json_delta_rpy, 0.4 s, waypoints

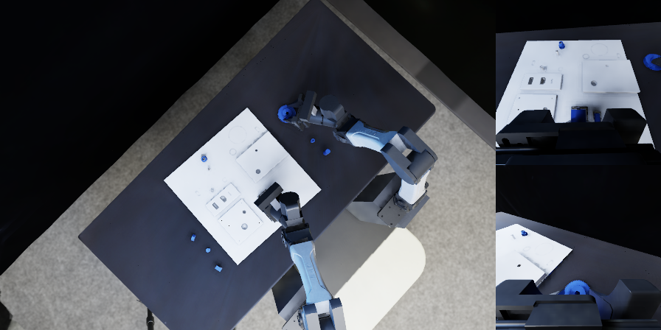R 489 -218 27, 83 37 -42, 41 -91 0, 50. L 342 57 44, 68 -4 -73, -9 -100 -3, 29. Camera 402 99 1428, 5 -6 -100, -75 -66 0

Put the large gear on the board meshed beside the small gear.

{"right": {"position": {"x": 0.2, "y": 0.0, "z": 0.2}, "grip": 0.67}, "left": {"position": {"x": 0.4, "y": -1.8, "z": -6.7}, "rotation": {"roll": -0.3, "pitch": 4.9, "yaw": -0.5}, "grip": 0.25}}
